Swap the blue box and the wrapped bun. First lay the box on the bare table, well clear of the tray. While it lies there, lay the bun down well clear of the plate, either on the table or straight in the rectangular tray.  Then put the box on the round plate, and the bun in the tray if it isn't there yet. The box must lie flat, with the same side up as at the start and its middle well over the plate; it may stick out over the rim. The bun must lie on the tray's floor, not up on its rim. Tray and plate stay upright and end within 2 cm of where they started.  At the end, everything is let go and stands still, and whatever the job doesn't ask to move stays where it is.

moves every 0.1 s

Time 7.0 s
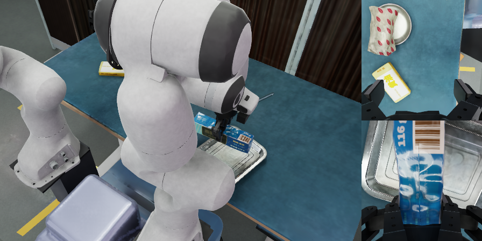C549 R536707416501600500453500412038e501562343 L445654480499600499443499418085e378570383

R480500527500483501490
R481501527500482501490
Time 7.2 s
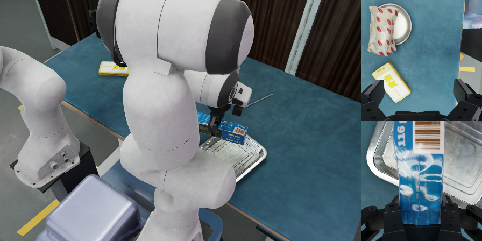C549 R532707422500600500466500406038e502562346 L445654480499600499443499418085e378570383

R480501528500483501490
R480501528500483500490
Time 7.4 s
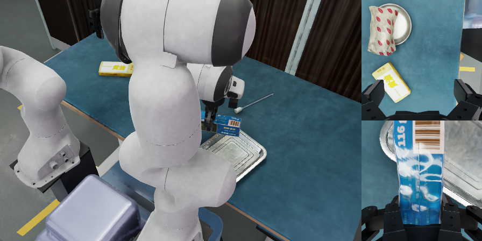C549 R528707428500600500479500402038e503562350 L445654480499600499443499418085e378570383

R480500528500483500490
R481500528499483500490
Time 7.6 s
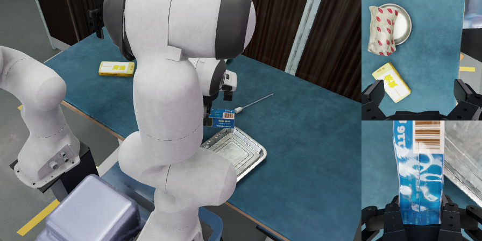C549 R523707434500600501492501400038e504563354 L445654480499600499443499418085e378570383

R481500528499482500490
R481501528500482500490
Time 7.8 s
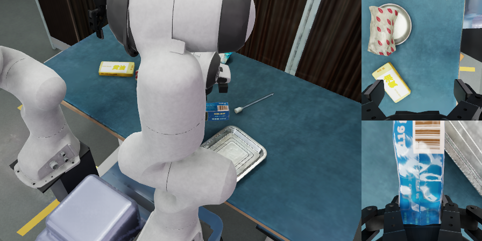C549 R519707440501600500506500400038e504563358 L445654480499600499443499418085e378570383

R480501527500483501490
R480504527499483501490
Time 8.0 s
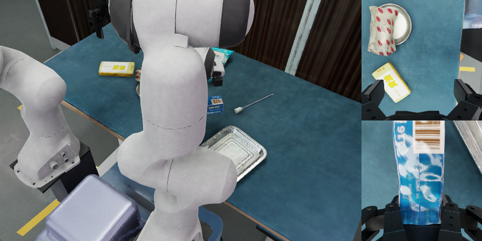C549 R514707445500600500519500402038e504564362 L445654480499600499443499418085e378570383

R481506528499482500490
R485515523500483500490
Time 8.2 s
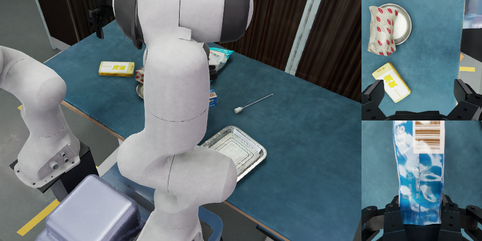C549 R510709451500600500532500405038e505566367 L445654480499600499443499418085e378570383

R490521515500485500490
R496518509500490500490
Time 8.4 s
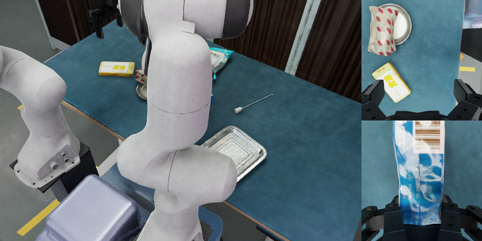C549 R508713453500600500542500409038e506568372 L445654480499600499443499418085e378570383

R499515506500496500490
R500512503
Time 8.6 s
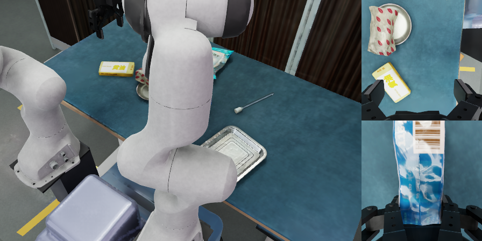C549 R508716454500600500544500410038e507569375 L445654480499600499443499418085e378570383

R500514501
R500513501500499500490
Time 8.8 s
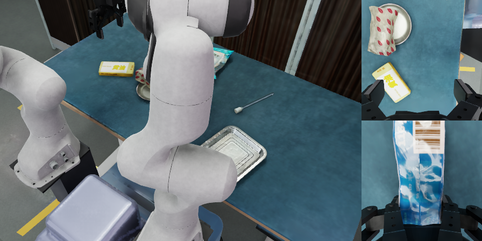C549 R507719454500600500544500410038e508571377 L445654480499600499443499418085e378570383

R501509502
R501506502
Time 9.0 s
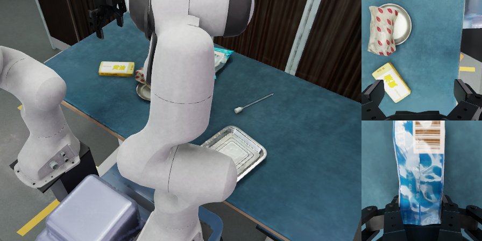C549 R507720454500600499544499410038e508571379 L445654480499600499443499418085e378570383

R501506501
R500507500
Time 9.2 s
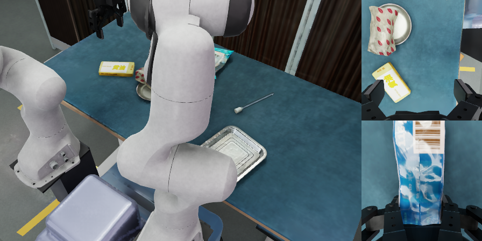C549 R507721454500600499544499410038e508572380 L445654480499600499443499418085e378570383

R501508501
R501507501
